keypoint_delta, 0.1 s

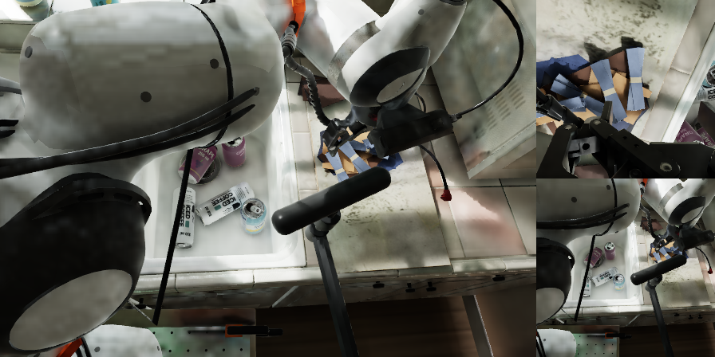R 235 602 364, 2 100 -4, -93 0 -37, 87. Camera 740, 10 90 42, 99 -11 0

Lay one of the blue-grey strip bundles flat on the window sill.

R508511493503499514498502502
